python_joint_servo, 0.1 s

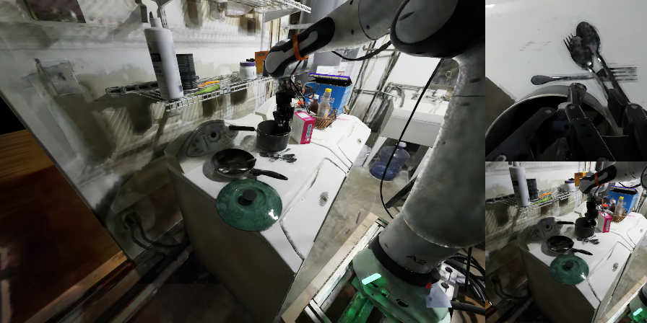R joints -8 14 -4 -100 -2 103 -15, 552 -133 149, -25 -1 -97, -8 100 2, 35. Camera 79 477 478, 65 -49 -58, -60 -80 2
arm.servo_j([-0.146, 0.252, -0.075, -1.746, -0.041, 1.793, -0.266])
arm.gripper.move(0.035)

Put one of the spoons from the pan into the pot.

arm.servo_j([-0.125, 0.152, -0.014, -1.832, -0.055, 1.836, -0.467])
